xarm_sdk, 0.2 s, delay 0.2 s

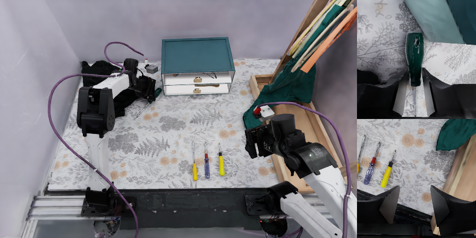R 186 -236 151, 63 24 -74, 35 -94 0, 63. L 506 174 21, 36 -50 -79, -55 -79 26, 25. Camera -129 20 853, 52 2 -85, 0 -100 -3
right.set_servo_cartesian([186.2, -236.2, 151.3, -179.7, -42.4, 20.4])
right.set_gripper_position(630)
left.set_servo_cartesian([505.8, 174.3, 21.2, 162.0, -34.1, -24.6])
left.set_gripper_position(249)

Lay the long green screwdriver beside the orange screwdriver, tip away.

right.set_servo_cartesian([186.1, -236.1, 151.3, -179.7, -42.4, 20.4])
right.set_gripper_position(637)
left.set_servo_cartesian([479.0, 174.4, 58.4, 161.9, -32.4, -24.9])
left.set_gripper_position(0)
